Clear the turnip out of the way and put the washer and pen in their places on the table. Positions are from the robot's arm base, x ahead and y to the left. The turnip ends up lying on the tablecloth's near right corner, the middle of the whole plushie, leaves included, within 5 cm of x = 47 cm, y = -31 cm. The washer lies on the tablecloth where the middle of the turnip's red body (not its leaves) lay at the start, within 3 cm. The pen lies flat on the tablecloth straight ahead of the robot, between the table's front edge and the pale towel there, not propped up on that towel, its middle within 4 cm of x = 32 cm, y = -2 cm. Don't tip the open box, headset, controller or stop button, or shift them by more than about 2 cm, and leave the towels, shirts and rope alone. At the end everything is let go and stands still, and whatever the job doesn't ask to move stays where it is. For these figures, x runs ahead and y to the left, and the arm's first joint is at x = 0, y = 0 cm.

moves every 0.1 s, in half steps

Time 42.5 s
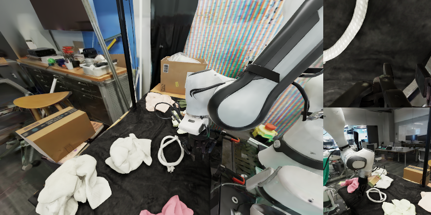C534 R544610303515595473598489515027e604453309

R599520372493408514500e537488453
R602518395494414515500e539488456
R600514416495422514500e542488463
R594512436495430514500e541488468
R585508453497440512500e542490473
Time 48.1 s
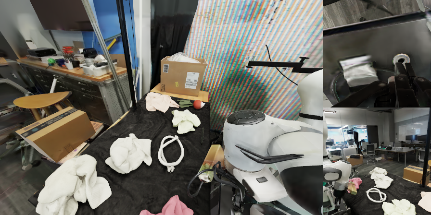C534 R575623276529593476563500578000e600455298

R502502501
R502504501
R502508501
R500510500
R500512500
R500500500500500500500
hold
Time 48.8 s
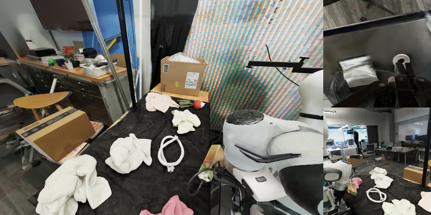C534 R575623275529593476564500577000e599455299

hold
R501498503
hold
R501500503
R501504503
R501506503
R501508503
R501510503
R501510503
R497512505
R492512504e475510519
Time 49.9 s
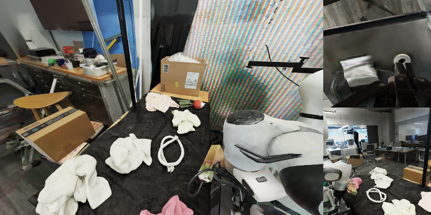C534 R575623275528593476563501578000e599455299

R487512505e472510524
R483512508
R481512507
R478510507
R476510508501506498500
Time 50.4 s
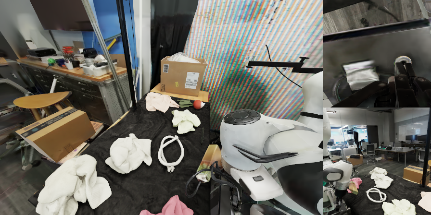C534 R573623276528593476562501579000e598456302

R476510508501506498500
R474510509502506497500
R474510509502506497500e471514529
R475510512502506497500e470514533
R475510512501506496500
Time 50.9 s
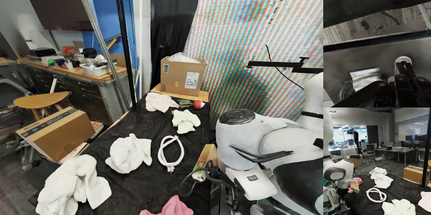C534 R569623277528593477561501579000e596456304

R476510510499506497500
R478510507499506497500
R485510504501506496500
R491510503501506496500
R493510503501506496500
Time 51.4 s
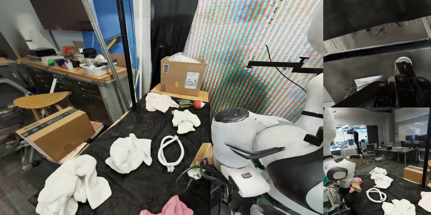C534 R566623278528593477562501579000e595457306

R496510502501506496500
R496510502501506496500
R496510502501506496500
R496510502501506496500
R496510502501506496500
R496502502501506496500
R496496502501506496500
R493486503501504496514
R493478503501504496507
R492466502501504496525
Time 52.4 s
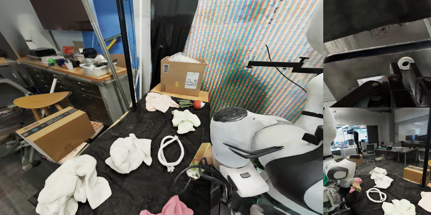C534 R566623277528593476562502578012e595457306

R492456504501504496516
R494460506502504497517
R496466507502504497508
R501474506
R504480505502506497500
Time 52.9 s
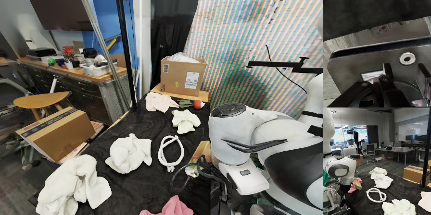C534 R564619277528593476562502579028e599455305

R504484505502506497500
R504484505502506497500
R504486505
R502488504
R502494504
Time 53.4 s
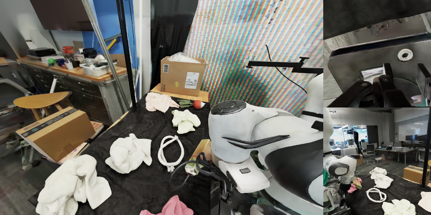C534 R564617278529593476563500577028e601454304

R503498502
R504502501
R504504501
R503504499
hold
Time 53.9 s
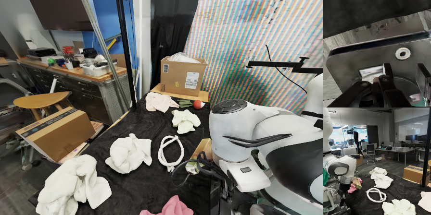C534 R565617278529593476564500577028e602454303

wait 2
R498502499e498500499
R498502503506498502500e502500494
R497502508512496503500e505498489
R495502511518494505500e510496482
R490500515524492511500e517494478
R488496514527492514500e524492475
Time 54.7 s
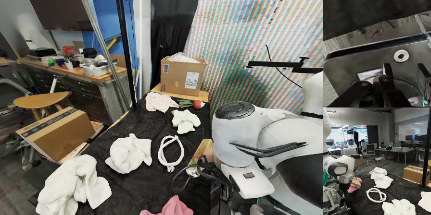C534 R565618278529594481563496578028e602454302

R486490510528490516500e533490476
R485486504524492518500e535490480
R482484498521492519500e536490486
R485484494517492518500e536490490
R487486494512494518500e529492496
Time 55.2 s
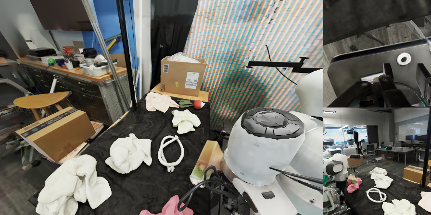C534 R562616277521598497559490580028e607453298

R491488496508496513500e523494499
R493492503505498511500e517496500
R494496506504498508500
R494498508503498507500
R494498508
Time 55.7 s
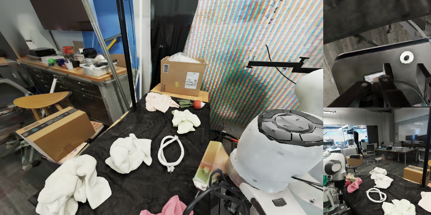C534 R562615277517598499559490580028e609452298

R496498507
R497498505
hold
hold
hold
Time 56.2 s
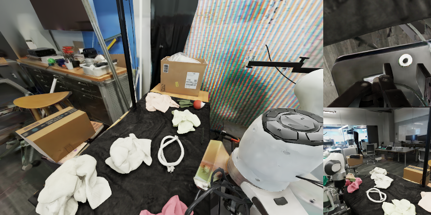C534 R561615277515599500559491580028e610452298

hold
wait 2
R502506501499500504500
R505512503499500509500
R512520508500500514500
R518526510499500519500
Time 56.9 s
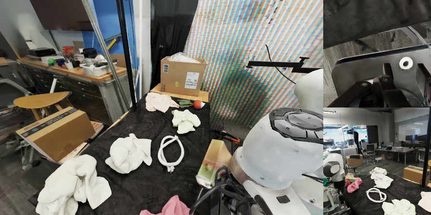C534 R561615278509600500559495581028e610452298

R517524507500500514500
R517526504498500511500
R512526503499500509500
R508528503499502509500
R506530502
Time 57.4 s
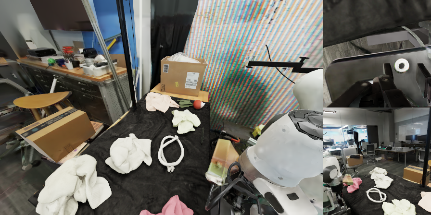C534 R564618279500600499559501581028e608453298

R507534500
R503534499
R499528502
R498524503
R495518504
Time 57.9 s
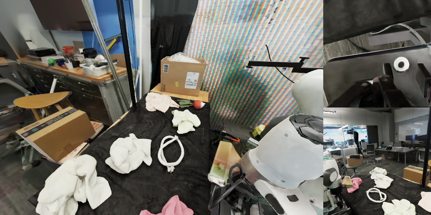C534 R565620279499600498560502580028e604454296

R493516503
R493514503
R493514503
R493514503
R494512501
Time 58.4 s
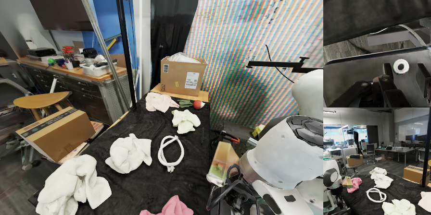C534 R565622279500600499560501580028e602455296

R494508501
R496502499
hold
R498496499
R500496500
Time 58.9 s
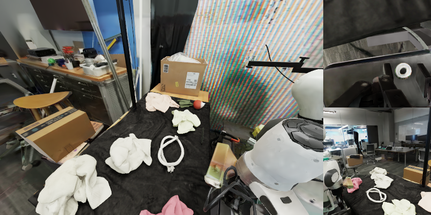C534 R564623279500600499560501580028e600456295

R502496501
R502496501
R502496501
R502496501
R502496501
R502496501
R502496501
R502496501
R502496501
R502496501
R503498502
R503498502
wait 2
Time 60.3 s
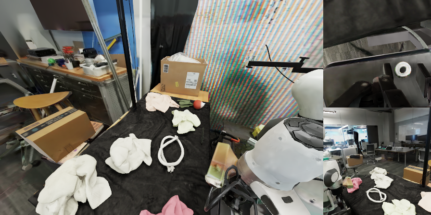C534 R564622279500600499560501580028e601455295

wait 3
R500504500
R500508500
R500510500
R500514500
R500516500
R500520500
R500522500
R498526499
R498526499
R498528499
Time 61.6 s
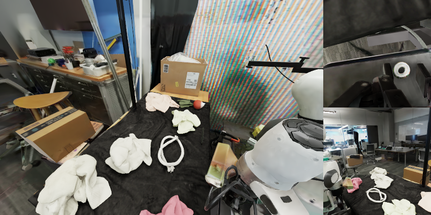C534 R565623279500600499560501580028e599456294

R496528499
R494528498
R494524498
R500500500
hold
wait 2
